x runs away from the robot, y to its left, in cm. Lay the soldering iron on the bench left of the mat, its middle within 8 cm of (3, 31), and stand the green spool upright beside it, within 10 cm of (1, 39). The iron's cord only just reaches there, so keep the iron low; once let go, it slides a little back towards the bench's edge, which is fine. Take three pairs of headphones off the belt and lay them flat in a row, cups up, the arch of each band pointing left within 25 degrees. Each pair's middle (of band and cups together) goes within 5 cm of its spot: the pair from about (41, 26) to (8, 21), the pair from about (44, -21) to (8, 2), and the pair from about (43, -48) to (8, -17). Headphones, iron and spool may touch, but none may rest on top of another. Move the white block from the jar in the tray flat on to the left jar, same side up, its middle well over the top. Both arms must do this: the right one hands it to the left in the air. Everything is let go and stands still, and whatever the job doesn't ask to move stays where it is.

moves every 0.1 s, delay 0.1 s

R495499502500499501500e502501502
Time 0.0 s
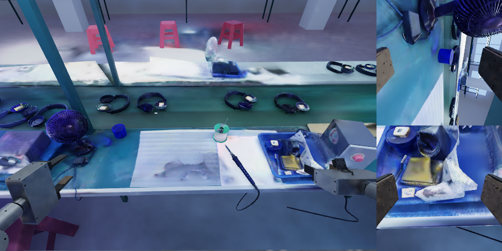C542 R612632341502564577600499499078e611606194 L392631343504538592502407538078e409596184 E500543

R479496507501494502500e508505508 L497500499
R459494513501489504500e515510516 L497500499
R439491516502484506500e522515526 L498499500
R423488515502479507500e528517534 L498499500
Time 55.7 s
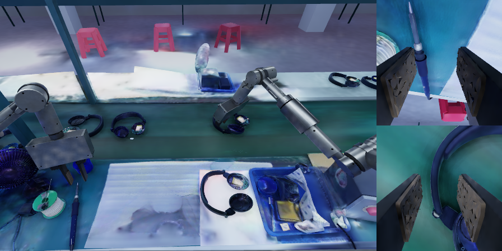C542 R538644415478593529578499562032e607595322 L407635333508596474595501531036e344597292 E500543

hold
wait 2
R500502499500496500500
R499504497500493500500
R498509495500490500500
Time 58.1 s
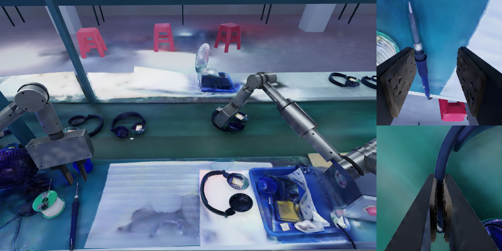C542 R536647413473593525568500573003e606597320 L407635333508596474595501531036e344597292 E500543

R500489501
R500495500e495501499
Re495503498
hold
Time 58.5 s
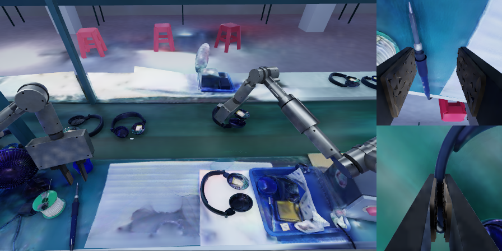C542 R537643413473593525568501573003e606596321 L407635333508596474595501531036e344597292 E500543

hold
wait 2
R490500493500499499498e497501499
R463499473501496499498e491505497
R430500443501492499498e483510493
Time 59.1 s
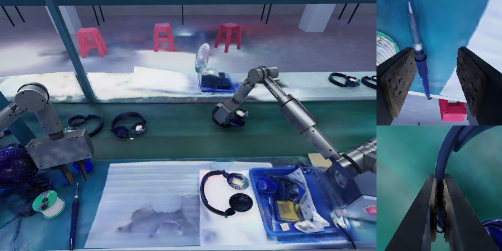C542 R536642413473593526568500573003e605596321 L407635333508596474595501531036e344597292 E500543

R406500412501488499498e476513490
R398502383501485500498e472514487
R404503362500482500498e472514485
R448502414500489500498e483508491
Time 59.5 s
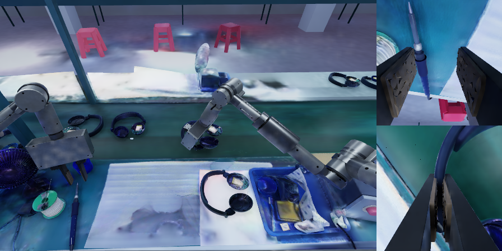C542 R496643371470593522554498584003e595602316 L407635333508596474595501531036e344597292 E500543

R461502414500490500498e485507491
R461504388499488500498e482508489
R466503382498485501498e482508488
R484503428499491501498e489505492
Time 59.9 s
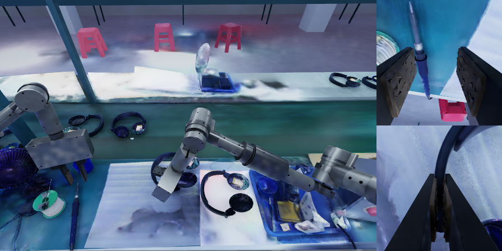C542 R476644326466593513537500593003e587605312 L407635333508596474595501531036e344597292 E500543

R496501474500497500498e496502497
R500500496
R500500500
hold
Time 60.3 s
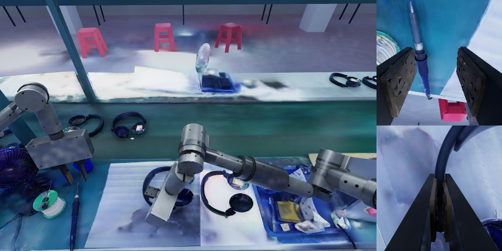C542 R474644314465593512533501594003e585606310 L407635333508596474595501531036e344597292 E500543

hold
R500506501
R500512501
R500510500e500511485
R500510499e500514482
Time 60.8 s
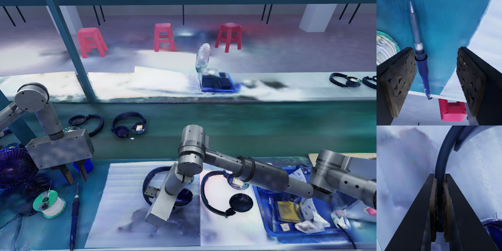C542 R474646315465593512533500594003e585607310 L407635333508596474595501531036e344597292 E500543

R499512499
R500509499
R500503499500500500530
R500501500500500500530e499504495
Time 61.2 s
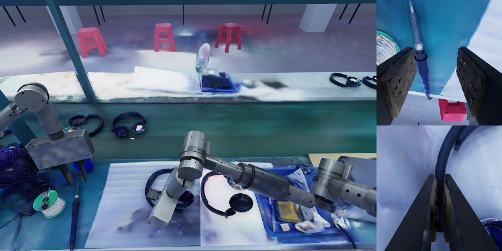C542 R474651316466593513534500594010e586611305 L407635333508596474595501531036e344597292 E500543

R500500500500500500516e499503495
hold
hold
hold
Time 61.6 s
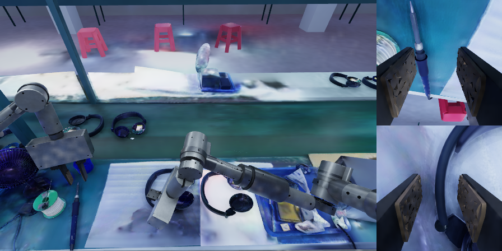C542 R474651316465593513533500594032e586611304 L407635333508596474595501531036e344597292 E500543

R500494500
R500488500
R500486500
R500488500e494503493
R502489499e495505491
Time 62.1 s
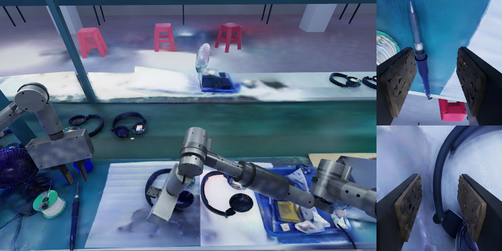C542 R474646316466593513534499594032e584611305 L407635333508596474595501531036e344597292 E500543

R504488498
R506487498
R506487498
R506488498e498503494
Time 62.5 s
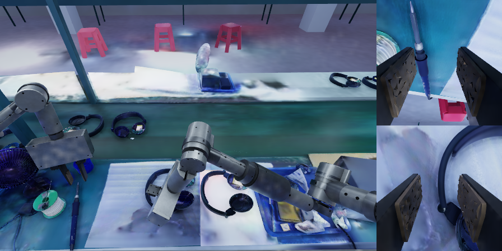C542 R476641314465593512533500594032e583611303 L407635333508596474595501531036e344597292 E500543

R505489497e497505492
R507490497500500500540
R508489496500500500540
R509489497500500500527
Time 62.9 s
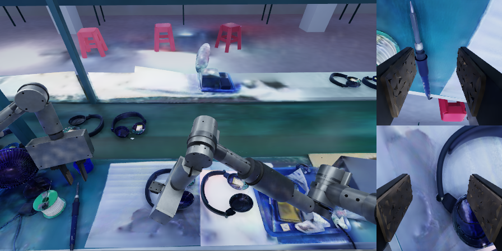C542 R478636314465593513534499594061e583612302 L407635333508596474595501531036e344597292 E500543

R509490497500500500506
R509490497e500504494
R509490497e499504493
R510490498
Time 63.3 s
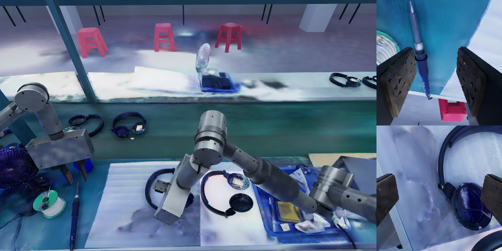C542 R482632312466593513533500594077e583612302 L407635333508596474595501531036e344597292 E500543

R509489496
R509489496
R507492497
R503496499
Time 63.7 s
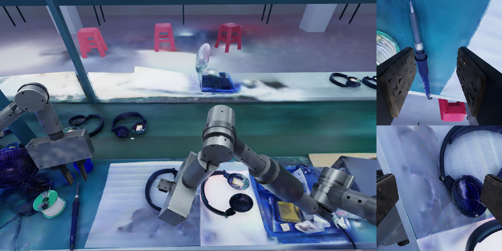C542 R485627310465593513533499594077e583612301 L407635333508596474595501531036e344597292 E500543

hold
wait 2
L501500504501500500500e501501501
L503499516504499499500e505503503
L505497533508499497500e510506506
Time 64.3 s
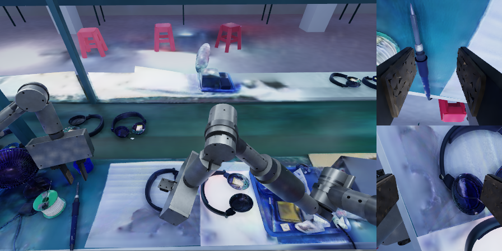C542 R486627310465593513533499594077e583612301 L406635335508597476595500531036e345597293 E500543

L506495548512499495500e516508509
L506492560515498495500e521510512
L505489568516498495500e526511515
L503488574517498496500e531511517
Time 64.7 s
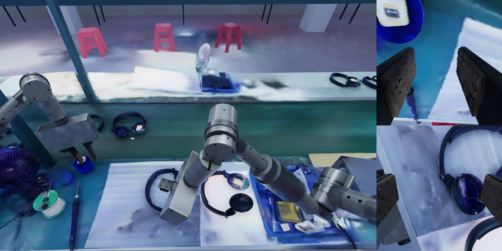C542 R486627310465593513533499594077e583612301 L408632357514599494594489532036e352600296 E500543

L499487576518497497500e535511517
L496488574518498499500e538511517
L492491570516499501500e541509517
L491495564513499502500e543507517
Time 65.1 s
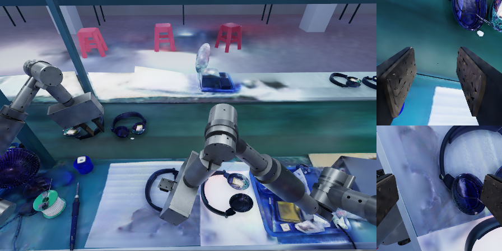C542 R486627310465593513533499594077e583612301 L407628385516597517593479530036e364604302 E500543

L491499556511500504500e544506515
L493505547509502506500e544504513
L494510539507503508500e543503511
L497514531504504509500e541501509
